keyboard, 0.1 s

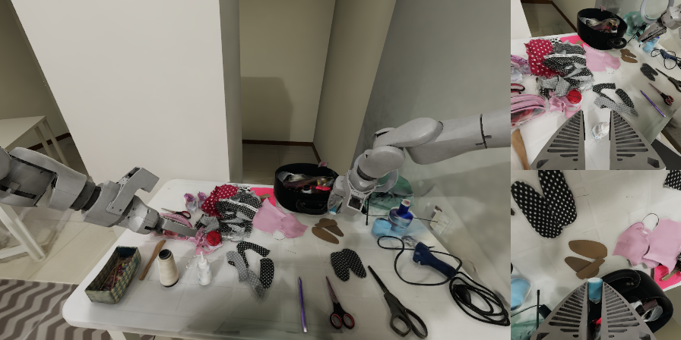R 295 492 585, -4 89 45, -91 -21 35, 22. L -186 429 415, 55 74 38, 75 -25 -61, 46. Base. Camera 616, 1 49 87, 100 -1 0

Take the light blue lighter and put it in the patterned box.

R> a7 r2 s1 q1 j1 x22 L> d3 r1 w3 k1 q1 z2
